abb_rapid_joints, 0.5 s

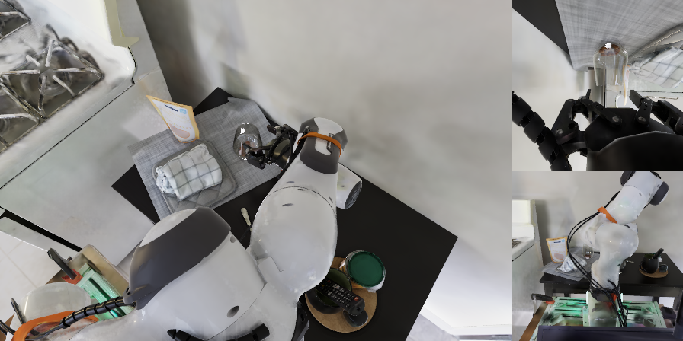R joints -45 45 41 -110 53 128 -135, 624 124 129, 14 91 -38, -99 15 0, 84. Camera 232 -205 912, 35 29 -89, 64 -77 -1
MoveAbsJ [-44.9,45.4,41.0,-109.6,52.8,127.6,-135.4], vmax, fine, tool0;
g_MoveTo 83.9;

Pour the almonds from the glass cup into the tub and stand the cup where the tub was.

MoveAbsJ [-44.8,45.4,41.0,-109.9,53.0,127.5,-135.3], vmax, fine, tool0;
g_MoveTo 84.0;
